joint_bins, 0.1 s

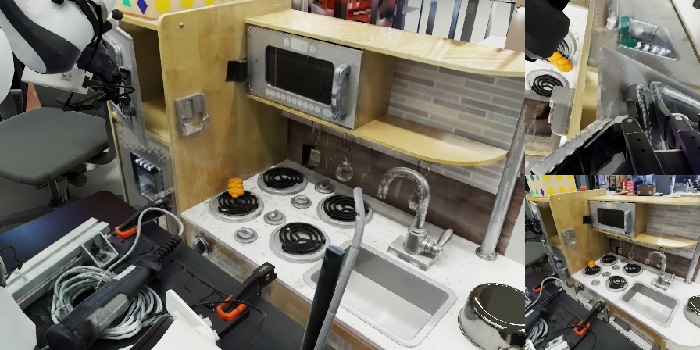R joints 93 20 -57 -141 -63 185 85, 419 372 296, 49 17 -85, -35 94 -1, 23. Camera -10 -490 650, 60 62 -51, 72 -70 0

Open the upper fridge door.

129 128 127 128 129 128 127 0
